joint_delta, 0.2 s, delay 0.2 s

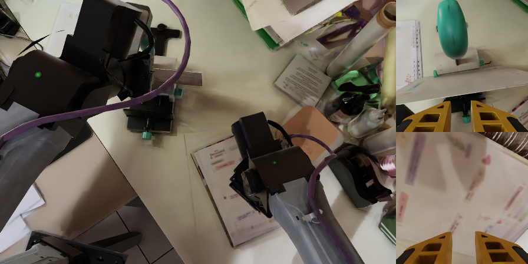R joints 31 92 60 -59 0 60, 228 -93 63, -2 -1 -100, -50 -87 2, 17. L joints -13 86 82 -55 -6 -12, 369 162 221, 53 -1 -85, 0 -100 2, 13. Camera 156 4 758, 23 5 -97, 23 -97 0

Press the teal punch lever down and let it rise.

R500500500500500500499 L533603572556489513499
